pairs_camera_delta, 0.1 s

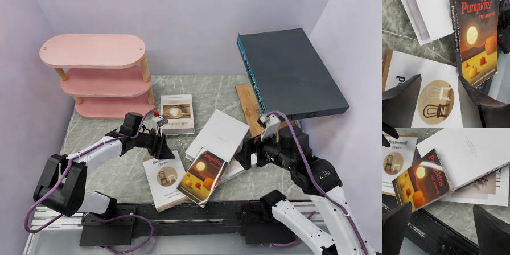R 184 79 768, -53 -26 81, 84 -30 46, 81. L -85 102 921, 88 17 45, 40 26 -88, 50. Camera 966, 2 -52 -85

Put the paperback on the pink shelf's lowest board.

R: position x=+0 y=+0 z=+0 grip=-1 | L: position x=+20 y=+28 z=-7 rotation rx=-11.7 ry=+6.4 rz=-0.1 grip=+1
